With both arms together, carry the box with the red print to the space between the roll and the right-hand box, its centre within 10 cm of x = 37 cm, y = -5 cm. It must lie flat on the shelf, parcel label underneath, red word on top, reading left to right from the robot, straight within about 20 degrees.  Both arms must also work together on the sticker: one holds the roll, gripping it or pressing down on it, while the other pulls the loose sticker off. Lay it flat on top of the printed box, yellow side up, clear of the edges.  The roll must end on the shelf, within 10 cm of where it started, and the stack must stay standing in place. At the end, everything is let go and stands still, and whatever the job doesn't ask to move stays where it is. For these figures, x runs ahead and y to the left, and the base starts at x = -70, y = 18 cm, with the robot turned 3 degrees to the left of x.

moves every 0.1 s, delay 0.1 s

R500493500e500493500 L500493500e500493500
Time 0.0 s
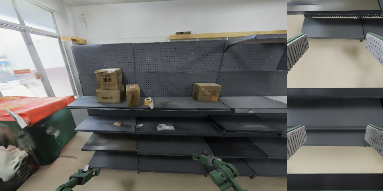C522 R609692393502567574600501497087e614643254 L398705377500568573600502498086e391646238 E500523

R500486500e500486500 L500486500e500486500
R500482500e500482500 L500482500e500482500
R500482500e500482500 L500482500e500482500
R500483500e500482500 L500482500e500482500
R500483500e500483500 L500482500e500483500
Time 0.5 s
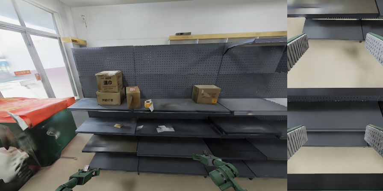C521 R609691395500567574600501498086e616644256 L399705376499568573600502499086e394647237 E500523

R500482500e500483500 L500482500e500483500
R500482500e500482500 L500482500e500482500
R500482500e500482500 L500482500e500482500
R500483500e500482500 L500483500e500482500
R500483500e500482500 L500483500e500482500
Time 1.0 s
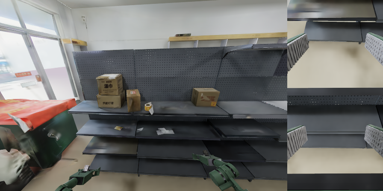C521 R610692397502567574600501495086e613644258 L399705384501568573600502496086e390647244 E500523

R500482500e500482500 L500482500e500482500
R500482500e500483500 L500482500e500483500
R500483500e500483500 L500482500e500483500
R500483500e500482499 L500482500e500482500
R500482500e500482500 L500482500e500482500
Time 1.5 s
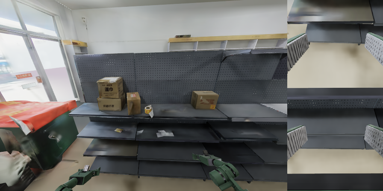C522 R608693394501567574600501497086e613646255 L397707378500568573600502498086e391649238 E500523

R500482499e500482500 L500483500e500482500
R500483500e500483499 L500483500e500482500
R500483500e500483500 L500482500e500483500
R500482500e500483500 L500482500e500483500
R500482500e500482500 L501483500e500482500
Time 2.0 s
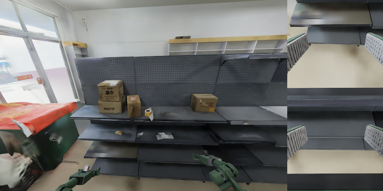C522 R608692393501567574600501497086e614644254 L397705377500568573600502498086e391647237 E500523

R500483500e500482500 L501482500e500482500
R500483500e500482500 L500482500e500482500
R501482500e500482500 L500483500e500482500
R501482500e500482500 L500482500e500482500
R500483500e500483500 L500482500e500483500
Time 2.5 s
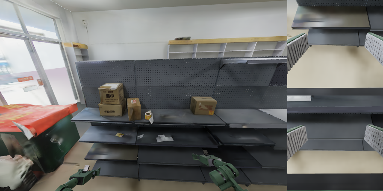C521 R608691394501567574600502497086e613644255 L397705377500568573600502498086e391647238 E500523

R500487500e500487500 L500487500e500487500
R500494500e500494500 L500494500e500494500
Re499497499 Le500496500
Re499497499 Le500496500
Re500497499 Le501497500
Re500497499 Le501497500
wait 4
R495496498500500502500 L501496498501501502500
R490493496499500503500 L502493495502503503500
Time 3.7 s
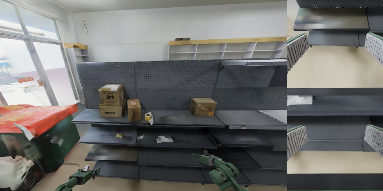C521 R605691396501567574600502496086e610644257 L395704381500568574600503497086e387647241 E500523

R480486491498499507500e515496501 L504486489505506506500
R470480487497498510500e520495502 L505480483508509510500
R464475484496498512500 L507477477509511513500
R457470483496498515500 L508473475511512515500
R455469482497498515500e503498504 L509472474511512514500
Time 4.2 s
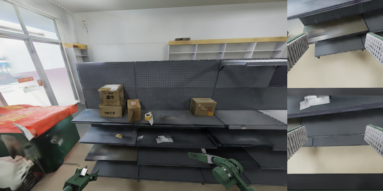C521 R592683390489570570598517497086e614643258 L397695375501558581597519485086e385646229 E500523

R455469482496499515500e503498505 L509473473510512514500
R456471482496498515500 L508472473511513515500
R455469483497498515500 L508472473511513515500
R456470481496498515500 L508473474510512515500
R455469482496498515500 L508473474510512515500
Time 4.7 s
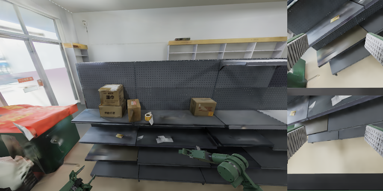C521 R564665379464568563588548498086e610643260 L403676360510537592579553470086e382638205 E500523

R455469482496498515500 L508473474511513515500
R455470482496498515500 L508473474511512515500
R455470481496499515500 L507472474510512515500
R455469481496498515500 L507472475510512514500
R455470481495498516500 L508472475511512515500
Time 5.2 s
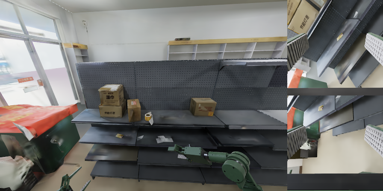C521 R539649369443559557570571496086e599644261 L408659346525521594551580468086e383627189 E500523

R456469482496498516500 L508472474511512515500
R455470481496498515500 L508472474511513515500
R455470481495498515500 L507472475511512515500
R455469480496498515500 L508471476511512514500
R456470480496498515500 L508471475511513515500
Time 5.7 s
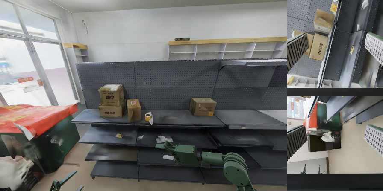C522 R517632356425544549546588491086e589643257 L416643330544510589519596480086e386618178 E500523

R461474483496498513500 L507475478509511513500
R466477486497499512500 L506479482508509511500
R477485490498499508500 L504486488506506508500
R487492493498499504500 L502492493503503504500
R494496497 L501496496
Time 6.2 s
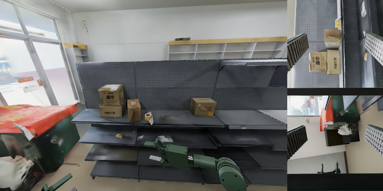C522 R500621349416530546527595487086e578642251 L419632320556507582497600493086e381612175 E500523

hold
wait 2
B504499501
B509498501
B514497500
B517495500
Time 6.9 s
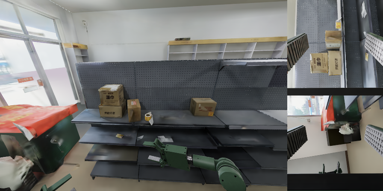C522 R499620348416529545526596486086e577642251 L419631319557507582496600494086e381611175 E500523

B518494500
B519494500
B519494500
B519494500
B519494500
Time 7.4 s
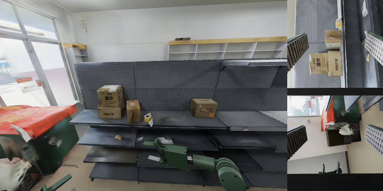C522 R499620351416529545526596486086e577642254 L419631322557507582496600494086e381612178 E500523

B518494500
B518494500
B518494500
B518494500
B518494500
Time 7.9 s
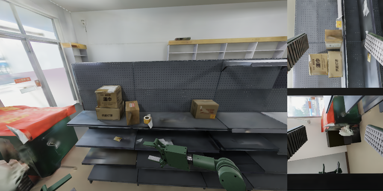C521 R503618351416529545526596486086e581640253 L423629323558507581496600494086e385609178 E500523

B519494500
B519494500
B519494500
B519494500
B518494500
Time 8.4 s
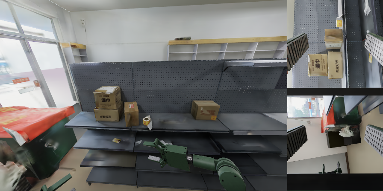C522 R501618349416529545526596486086e579640251 L421629320558507581496600494086e382609176 E500523

B518494500
B518494500
B518494500
B519494500
B519494500
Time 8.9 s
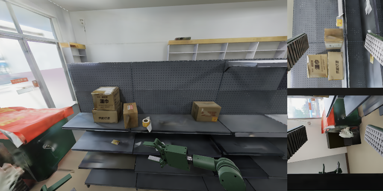C522 R500621348415529545526596486086e579643251 L421632319557507582496600494086e383613174 E500523

B519494500
B519494500
B518494500
B518494500
B518494500
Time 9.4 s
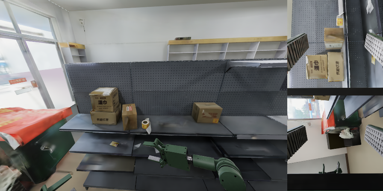C521 R499620349415529544526596486086e578642252 L419631320557507582496600494086e383612174 E500523

B518494500
B519494500
B519494500
B519494500
B518494500
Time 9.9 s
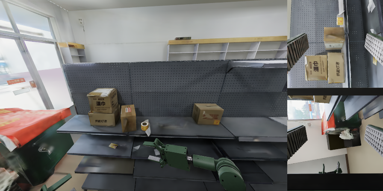C522 R495619347416529546526596486086e572641248 L415630319559507581496600494086e375611175 E500523

B518494500
B518494500
B518494500
B519494500
B519494500
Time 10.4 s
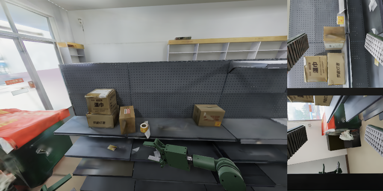C522 R498622349416529545526596486086e577644252 L419633321557507582496600494086e380614176 E500523

B519494500
B519494500
B518494500
B518494500
B518494500
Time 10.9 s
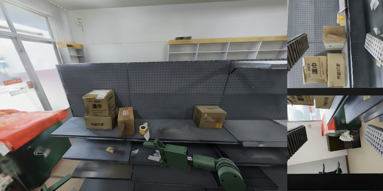C521 R496620349416529545526596486086e575641252 L417630320557507582496600494086e379611175 E500523

B518495500
B519495500
B519494500
B519494500
B519494500
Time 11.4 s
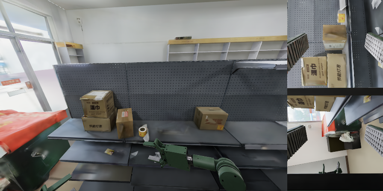C521 R499619350416529546526596486086e577641252 L419630322558507581496600494086e380611177 E500523

B518494500
B518494500
B518494500
B518494500
B519494500
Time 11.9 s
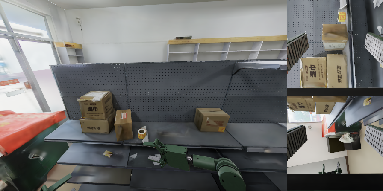C521 R497619351416529545526596486086e575641253 L417630322558507582496600494086e379610178 E500523

B519494500
B519494500
B519494500
B518494500
B518494500
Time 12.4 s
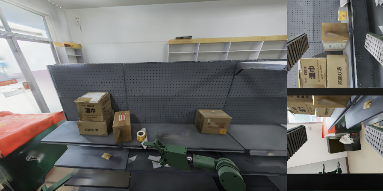C521 R499619349416529545526596486086e578641252 L419630321557507582496600494086e381610176 E500523

B518494500
B518494500
B519494500
B519494500
B519494500
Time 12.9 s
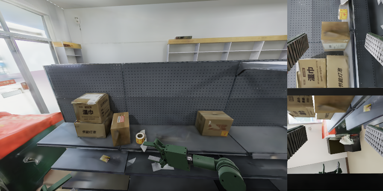C521 R497621349416529545526596486086e575643251 L418632320558507581496600494086e379612176 E500523

B519494500
B518494500
B518494500
B518494500
B518494500
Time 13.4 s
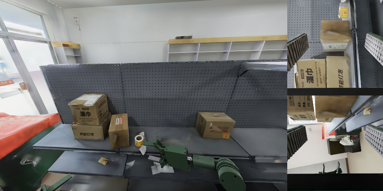C523 R499622348416529546526596486086e577643250 L419632319558507581496600494086e380613175 E500523

B519494500
B519494500
B519494500
B519494500
B518494500
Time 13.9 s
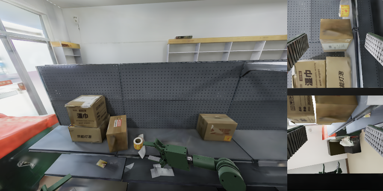C522 R496618349416529545526596486086e575640252 L416629321557507582496600494086e378610176 E500523

B518494500
B518494500
B518494500
B519494500
B519494500
